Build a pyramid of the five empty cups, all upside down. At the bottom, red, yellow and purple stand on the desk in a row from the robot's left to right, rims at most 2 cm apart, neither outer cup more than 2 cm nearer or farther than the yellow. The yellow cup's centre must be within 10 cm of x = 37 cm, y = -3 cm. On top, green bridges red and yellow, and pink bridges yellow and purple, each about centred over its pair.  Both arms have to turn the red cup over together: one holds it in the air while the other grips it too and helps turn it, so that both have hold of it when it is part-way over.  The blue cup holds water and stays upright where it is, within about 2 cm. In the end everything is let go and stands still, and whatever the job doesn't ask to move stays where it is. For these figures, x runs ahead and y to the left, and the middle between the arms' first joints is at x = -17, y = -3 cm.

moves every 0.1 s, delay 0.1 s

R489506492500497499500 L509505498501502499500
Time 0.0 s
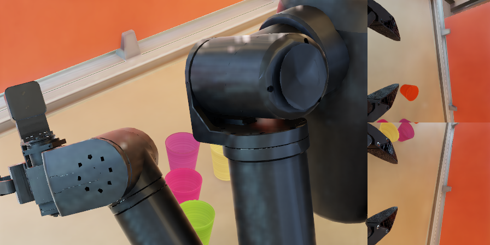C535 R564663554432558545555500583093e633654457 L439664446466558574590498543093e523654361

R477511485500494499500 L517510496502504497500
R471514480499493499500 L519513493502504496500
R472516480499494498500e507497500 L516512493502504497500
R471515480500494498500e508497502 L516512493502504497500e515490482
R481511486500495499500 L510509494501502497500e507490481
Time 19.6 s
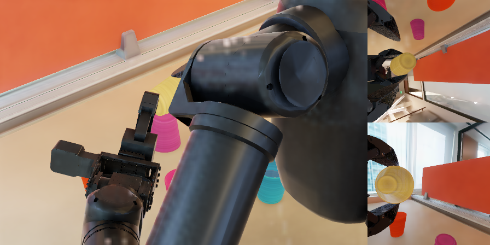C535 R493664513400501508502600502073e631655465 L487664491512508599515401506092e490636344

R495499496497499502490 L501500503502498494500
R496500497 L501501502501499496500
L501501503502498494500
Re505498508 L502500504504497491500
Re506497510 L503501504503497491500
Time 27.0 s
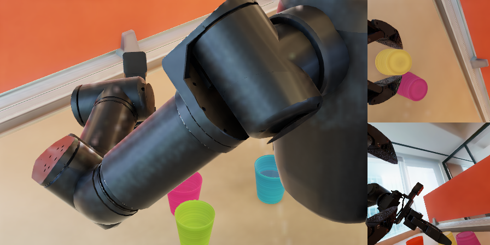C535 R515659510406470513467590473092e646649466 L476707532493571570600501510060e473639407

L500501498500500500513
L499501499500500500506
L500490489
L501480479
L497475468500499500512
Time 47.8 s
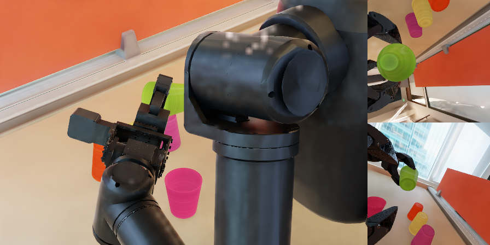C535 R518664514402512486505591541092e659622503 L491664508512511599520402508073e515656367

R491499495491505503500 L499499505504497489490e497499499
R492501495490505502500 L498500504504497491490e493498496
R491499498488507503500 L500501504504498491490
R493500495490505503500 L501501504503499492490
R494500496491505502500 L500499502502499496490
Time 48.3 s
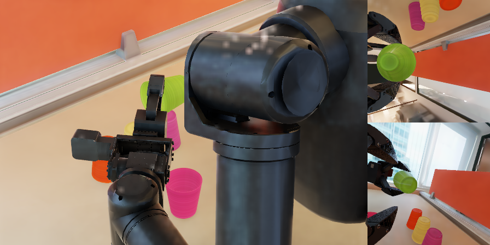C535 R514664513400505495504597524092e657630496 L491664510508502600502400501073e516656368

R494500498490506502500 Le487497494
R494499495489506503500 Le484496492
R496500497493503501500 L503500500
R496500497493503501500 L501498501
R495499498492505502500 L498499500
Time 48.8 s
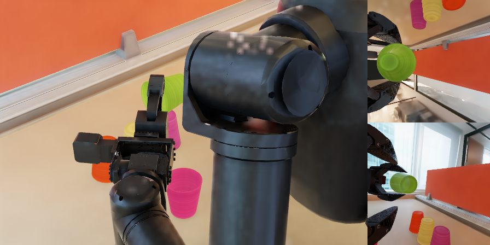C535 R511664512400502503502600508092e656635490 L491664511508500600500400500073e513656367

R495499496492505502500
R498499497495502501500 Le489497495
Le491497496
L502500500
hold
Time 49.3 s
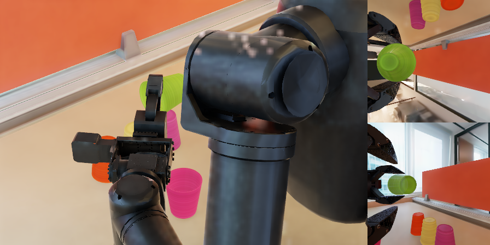C535 R510664512400500508500600500092e655637487 L491664511508500600500400500073e511655366

hold
hold
hold
hold
hold
hold
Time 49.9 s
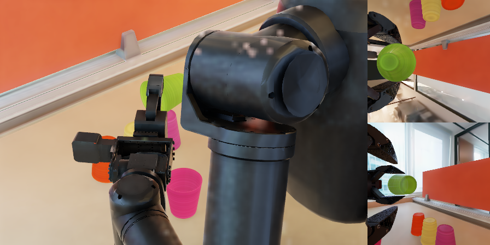C535 R510664512400500508500600500092e654638487 L491664511508500600500400500073e511655366

hold
R492500500
R483500500
R477499500
R476499501
R475499501500500501494
R475500501500500501494 Le493498498
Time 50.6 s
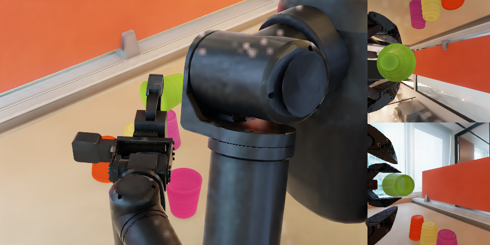C535 R500663512400500508500600500091e648643487 L491664511508500600500400500073e511655365

R479501501500500500488 Le493498497
R483500501500500500491
R490500501500500500460
R496501500500500500460
R499502499500500500460
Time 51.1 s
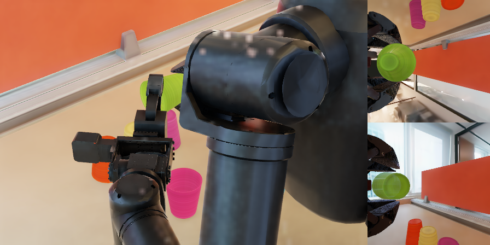C535 R493663513400500508500600500060e641647487 L490663511507500600500400500073e509655365

R499501499500500500460
R499500499500500500460 L501501500500500500520
R499500499500500500460 L501501499500500500520
R493500501501499500490 L499501486500500500517
R487499505 L497500473500500500509
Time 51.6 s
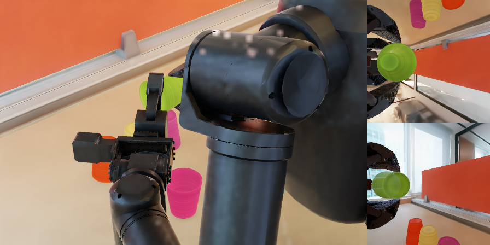C535 R493663512400500508500600500060e640647488 L491663510508500600500400500086e509654364

R486499506508498495490 L497504471498501503500
R488500504514496492490 L498504476497502506500
R489497504516495492490 L499505480496504512500
R488497504516494491490e489497517 L501507483495506516500
R488496504515494491490e488496517 L501507485494506517500
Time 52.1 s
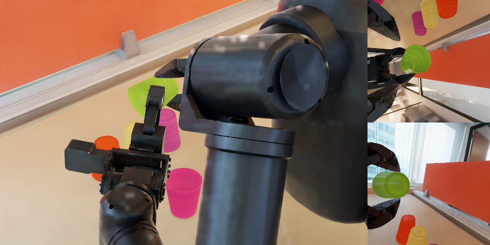C535 R486665513401513501513597522060e634646495 L491665498513507599515401505092e505648353

R489494508515496492490 L502508485494506517500
R489495506516495491490 L504510486494507517500
R489497504516494491490 L504511486494507517500
R488496505516494492490 L504511487494506517500
R488498506516495491490 L504511488494506517500
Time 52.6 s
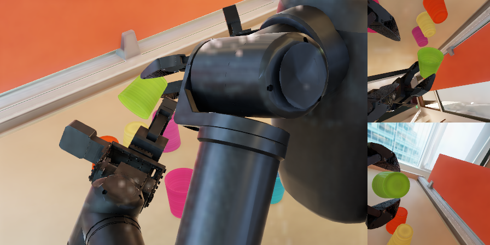C535 R480664516404528498524585547060e628644504 L493670491520521596543410511092e498643348

R489498507516495491490 L505511489494506517500
R489497506516495491490 L505512489494506517500
R489498506516495491490 L507513489494507516500
R487497505516495492490 L508513490494507516500
R487497505516495491490e474493512 L507513491494507517500e495496499
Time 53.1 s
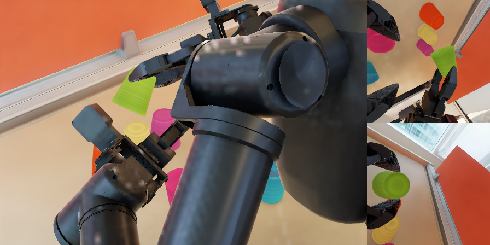C535 R475664519411546500531560574060e617638514 L496677485521540589572432513092e491638345

R487497504516495491490e472492511 L507511492495507517500e495497500
R487496506515495492490 L506510493495506516500
R488498506515495491490 L507512492494507516500
R488498506516495491490 L508512492494507516500
R487497504516494492490 L507511492495507516500
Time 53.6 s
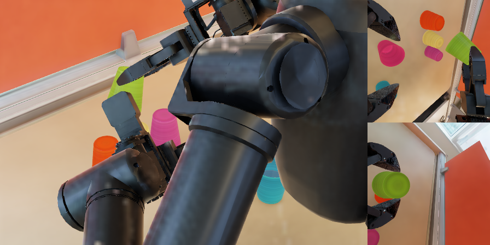C535 R469665521420560508531530590060e604633520 L499684481517555582590458510092e487636345

R492498503509497495490 L506506496497504510500
R493499503508497495490 L505505497497504510500
R495503503511496493490 L503507496496505512500
R493499502510497495490e482495500 L504505497497504509500
R495500502508498496490e485497498 L503504497497504509500
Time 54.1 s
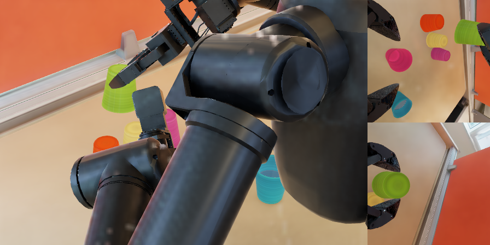C535 R465665522427566514527509596060e593628522 L501688479511563577597477504092e484635348

R496502502507498496490 L503504497497504510500
R497502502507498496490 L502503498497504511500
R498501501505499497490 L502502499498503507500
L503501500498503506500
L502503498497503509500e502508509
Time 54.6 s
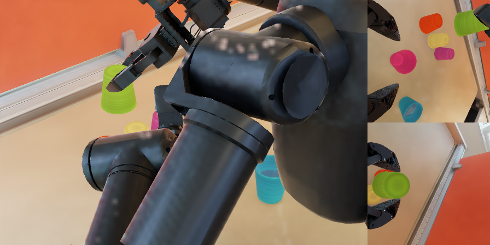C535 R464666522430569519525499597060e588626522 L502690477505569572600493499092e482636351

L503501500498503508500
L503499501500502503500
hold
hold
hold
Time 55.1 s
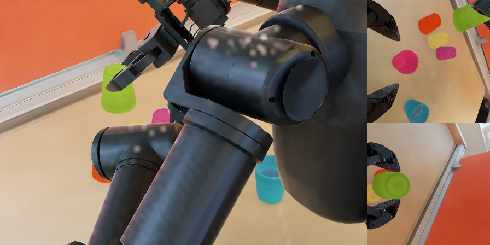C535 R464666522430569519525499597060e588626522 L502690477503571571600500496092e482638353

hold
R500511500 L500511505
R500521500499500499490 L500522510
R501530499 L502530514
R500531500 L502531517
R501522498499499499490 L502521512
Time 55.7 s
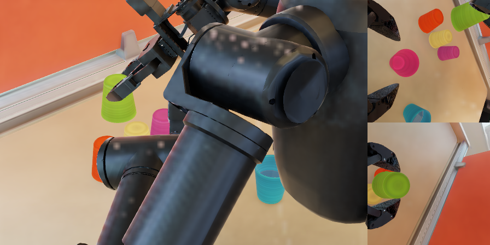C535 R464675523430569519525499597060e589628521 L502701482503570571600500496092e484641357

R502522498 L502517511
R500524501500500499490 L501518516
R502526499 L501517515
R501519498e501510492 L501513513
R500509498499500500514e501508494 L500507508500500500460
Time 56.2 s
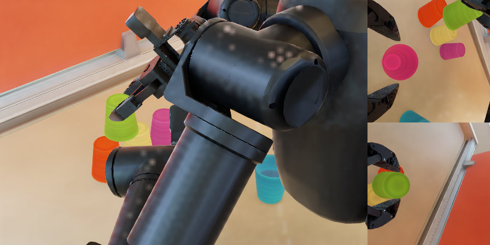C535 R464686523431570519524498597060e590631519 L503709488503571571600500496092e485645363

R500503498499500500514 L501502503500500500460
R501501499499500500512 L500500501500500500460
R500500499499500500506 L500500501500500500460
R504486498 L500490501500500500460
R508472497 L500480501500500500460
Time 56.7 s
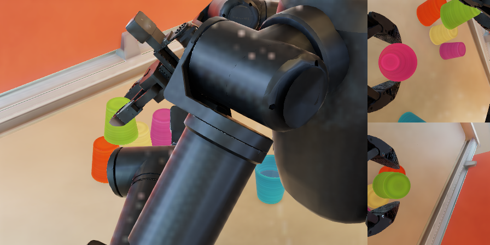C535 R465686522432572518524499597073e591632518 L503709488503571570600500495073e486646363

R512464498496502504508 L498474503503497494490e507502495
R516465499493503506508 L497476503505494488490e511501488
R524475498489504508517 L497480501505493484490
R528480496485505510513 L496480503506493483490
R533488495484506510510e549516488 L493480504506492484490
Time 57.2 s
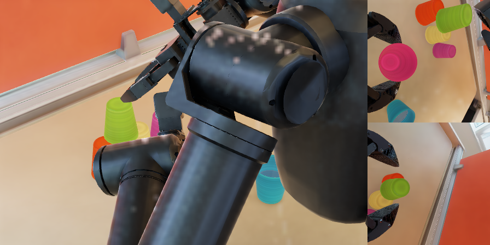C535 R473671520426566512528515595085e601633519 L504698490511565575598481501073e489646360

R534490494484506510500e551515483 L493483504506492483490
R536494492483506510500 L493483506506492482490
R537497494484507509500 L492485506505492483490
R537500493484506509500 L492484508506492483490e519507499
R537500492484505510500 L492484508506492483490e520508501
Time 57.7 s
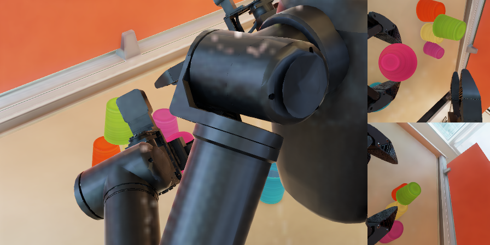C535 R491666516414552501531550580092e630637511 L502687493521550584585448510073e495647357

R538501493484506509500 L491485509506492482490
R537500492484506508500 L490485510506492482490
R535500492484506509500 L490486510505492483490
R533501493484506509500e537490471 L491486510506492483490
R530502493483505508500e530493471 L490486511506492482490
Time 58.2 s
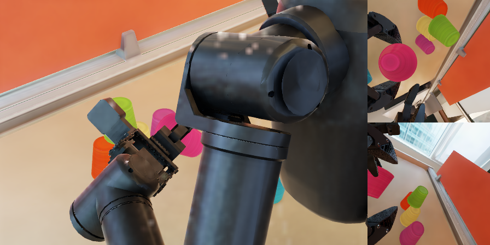C535 R508665513406535497527577558092e652633499 L499678498522532592562423512073e503651359

R525500495483506509500 L491488511505492482490
R517499497484507510500 L490487511506492482490
R512500496484506509500 L490487512506493482490
R501500499484506509500 L490488512506493483490
R492500502484506510500 L489487512506492483490
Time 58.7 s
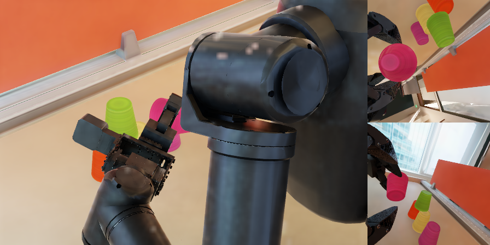C535 R516664511402517500516594530092e660633487 L495671504519515597533406509073e511654363

R493501501490504506500 L493492507503495490490
R494501501492503505500 L494494506502496491490
R494498502490503506500 L493492507504495489490
R494500501490503506500 L493493507504495490490e498500501
R496500500495502504500 L495496504502497494490e491498496
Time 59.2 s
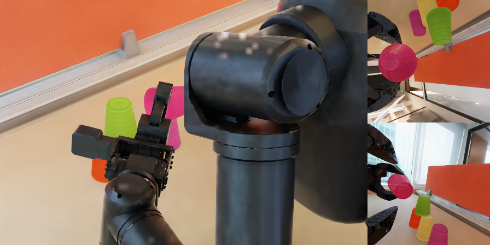C535 R512664511400507503508599513092e656638482 L493667508512506599514401504073e515656367

R497500500496502503500 L500499503501499496490
R497499501495502503500 L499496504501499495490
R497500501495502503500 L498495504502498495490
R498499501496502502500 L497496504502498495490e495499499
R498499501496502502500 L497497504502498495490e492498498
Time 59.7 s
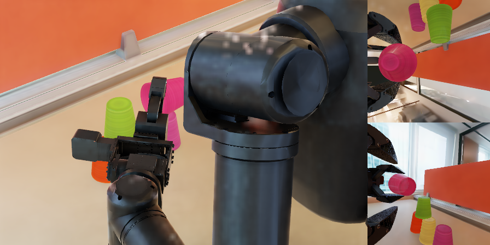C535 R511664511400502506502600504092e654641479 L491664510509501600503400501073e514656367

R498500500496502503500 L499498503501499496490
R499500500497501502500 L500498502
hold
hold
hold
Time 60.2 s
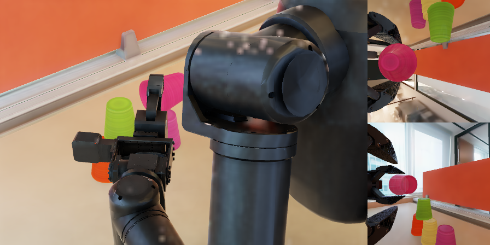C535 R510664511400500508500600500092e652643478 L491664511508500600500400500073e513656367

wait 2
R491500501
R482500502
R476498502
R475498503 Le492498496
R475498503500500500493 Le490497495
R475499502500500500493
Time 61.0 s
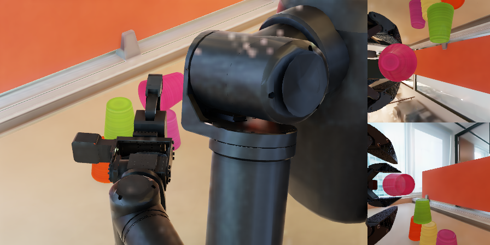C535 R499664513400501507501600499091e645647479 L491664511508500600500400500073e512655366

R479499502501500501488
R482499501500500501491
R490499501500500500460
R496499500500500500460
R499500500500500500460
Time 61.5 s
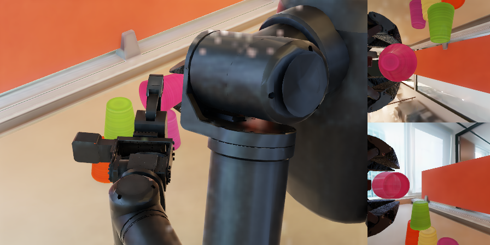C535 R493663513400500507500600500066e638650480 L491664511508500600500400500073e511655366

R500500500500500500460 Le495498497
R500500500500500500460 L500501499500500500521e494498497
R500500500500500500460 L500501499500500500521
R497500506 L499500489500500500518
R494499511501500499490 L498500479500500500509
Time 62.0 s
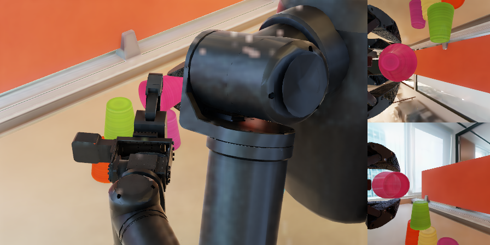C535 R492663513400500507500600500060e638650481 L491663510508500600500400500087e509654364

R494499511508497496490 L497503475
R495498509513495493490 L497503475
R496499511516495491490e496495520 L498502478
R495497509516495491490e495495520 L498501481
R495495511516495491490 L498501483
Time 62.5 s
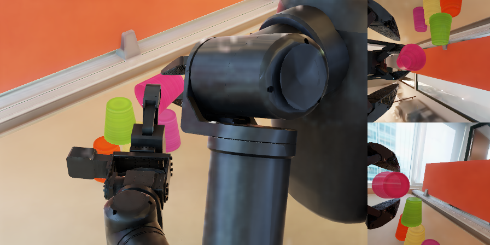C535 R489665519401513502513597521060e635648490 L490663498508500600500400500092e510650354

R496496510516494491490 L498501483
R495497508516494491490 L498502485
R495497508516494491490 L498501486
R495496508516494492490 L498501487
R495496509516494492490 L498501489
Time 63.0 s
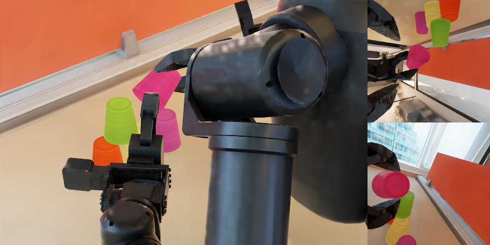C535 R487664524404530498525583549060e631644502 L489663491508500600500400500092e510647348

R495497509516494491490 L499501490
R495498510516495491490 L499501491
R495498510516495491490e485492517 L499501495
R496499509516494490490 L499500498
R494496510515495491490
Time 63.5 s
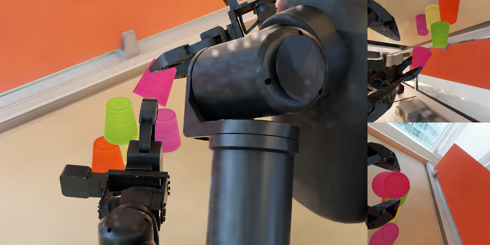C535 R485664528412547500531560573060e625638512 L489664488508500600500400500092e511645346

R494497510516495491490
R494499509516494491490
R494498509515494491490
R494498509515494491490
R493498508515495492490
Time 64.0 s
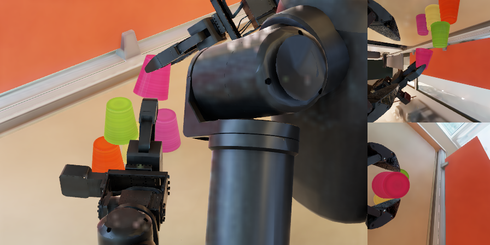C535 R483665533420559506532535588060e616633520 L489664488508500600500400500092e510645346

R495498504509497495490e486496504
R496500502508497496490
R496502505509497495490
R495501504509496494490
R497500502506498496490
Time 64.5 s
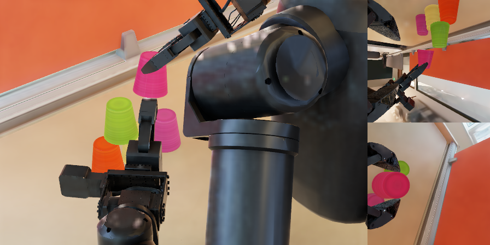C535 R481665536427567513528512595060e608629523 L489664488508500600500400500092e510645345

R497500501506498497490
R497504500508497495490
R496503499508497496490
R497501499504498498490
hold
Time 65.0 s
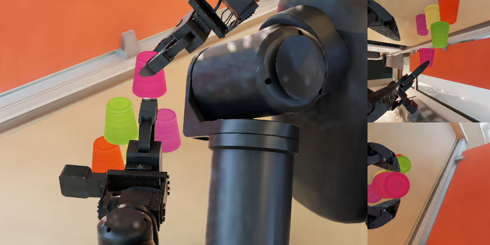C535 R480666536430569518525500597060e604627525 L489664488508500600500400500092e510645345

hold
hold
hold
R500511499
R500521499
R501531498499500498490
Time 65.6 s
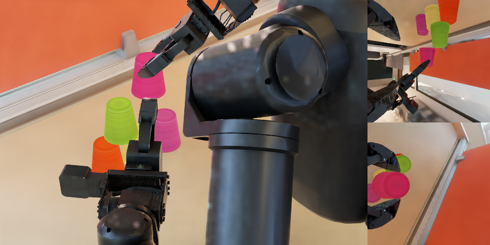C535 R479669536430569518524500597060e604628524 L489664488508500600500400500092e510645345

R502534499
R501532499
R501531498
R501525499
R501520498e499509493
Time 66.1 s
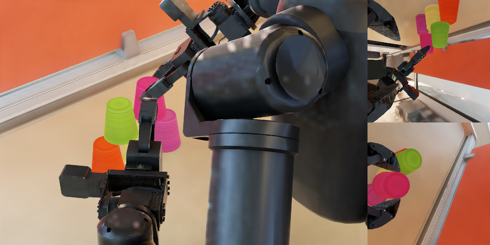C535 R480685537431570518525500597060e605631522 L489664488508500600500400500092e510645345

R500510498499500499514e498507494
R500503498499500499514
R501500500500500500512
R500499501500500500506
R508491498
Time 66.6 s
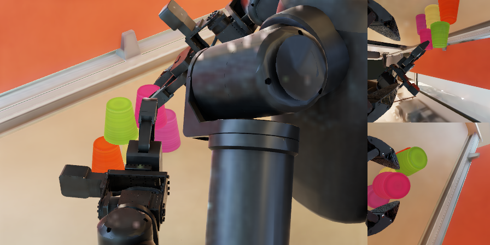C535 R480687536432571517524500597072e605633520 L489664488508500600500400500092e510645345

R517482496
R523475497
R527472496
R528470495500500501516
R528470495501500501516
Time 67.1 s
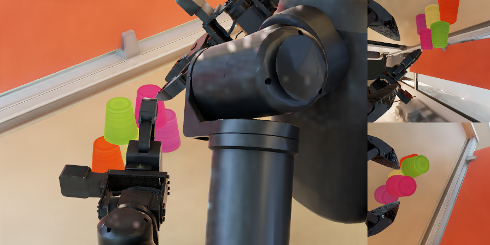C535 R490677533432571516524501597074e613631522 L489664488508500600500400500092e510645345

R525474497501501500516
R521477496501500500508e514498499
R511487499e508501498
R503495501
R502500501
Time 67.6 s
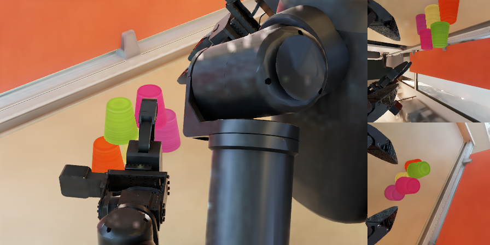C535 R499667531431571517524500597091e620629522 L489664488508500600500400500092e510645345

R502499501
R501499501
hold
hold
hold
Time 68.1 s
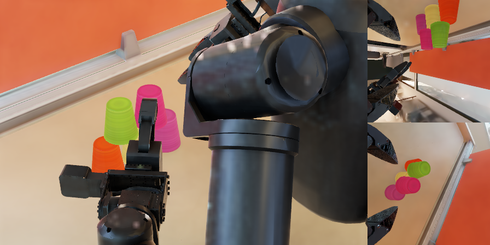C535 R499667531432571517524500597091e620629522 L489664488508500600500400500092e510645345

hold
hold
hold
hold
hold
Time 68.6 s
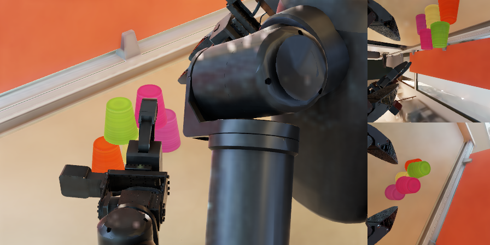C535 R499667531432571517524500597091e620629522 L489664488508500600500400500092e510645345

hold
hold
hold
hold
hold
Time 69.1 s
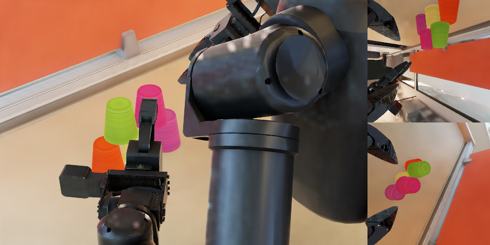C535 R499667531432571517524500597091e620629522 L489664488508500600500400500092e510645345

done
